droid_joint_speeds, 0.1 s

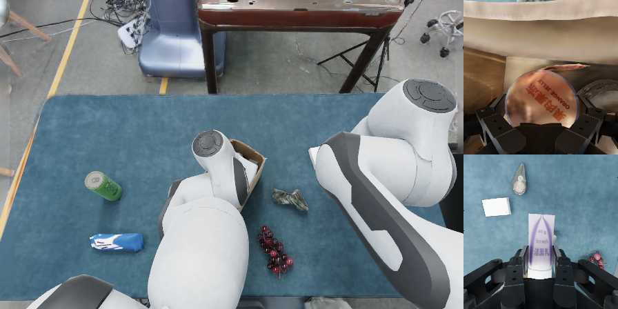R joints -13 -9 9 -137 2 128 34, 469 -281 250, 0 0 -100, -99 -11 0, 30. L joints -62 33 33 -123 -55 150 83, 508 -28 43, 6 -20 -98, -91 39 -13, 85. Camera 245 -16 875, 39 0 -92, 3 -100 1

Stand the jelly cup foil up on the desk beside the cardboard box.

[0.00, 0.00, 0.00, 0.00, 0.00, 0.00, 0.00, 1.00, -0.04, 0.01, 0.02, -0.02, 0.02, 0.04, -0.04, 0.05]
